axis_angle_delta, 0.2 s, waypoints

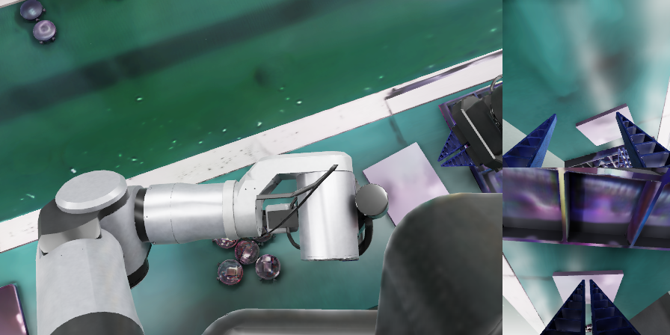R 338 -216 35, -15 29 -95, -88 -48 0, 8. L 242 -43 55, 12 -21 -97, 99 7 11, 78. Camera 95 114 950, 24 0 -97, 0 -100 0

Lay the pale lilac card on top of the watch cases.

right gripper: 0.8
left position: 2.2 -3.8 -0.9; rotation: -0.31 0.14 0.94 19.8; gripper: 7.8
